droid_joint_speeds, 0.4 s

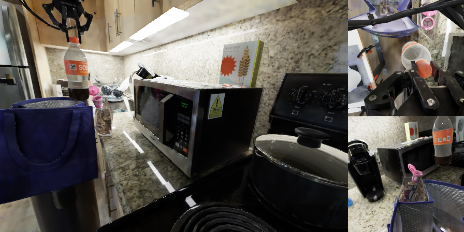R joints -9 -15 23 -102 10 91 116, 465 176 419, 4 8 -100, 98 -20 2, 31. Camera 311 -464 316, 71 65 -28, 69 -73 5

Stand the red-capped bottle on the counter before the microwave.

[-0.07, 0.13, -0.12, -0.02, -0.05, 0.11, -0.26, 1.00]
